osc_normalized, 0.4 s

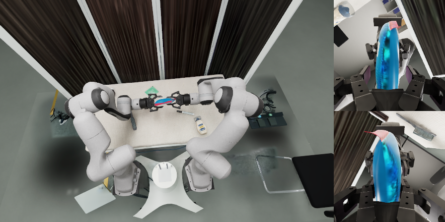R 448 -66 195, -3 100 0, -87 -3 -50, 34. L 451 -11 186, -8 -97 23, 86 5 51, 62. Camera -180 -47 1235, 47 0 -89, -5 -100 -2

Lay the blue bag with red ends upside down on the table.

[0.000, 0.000, 0.000, 0.000, 0.000, 0.000, 0.20, -0.001, -0.020, 0.004, -0.008, -0.009, 0.005, 0.18]
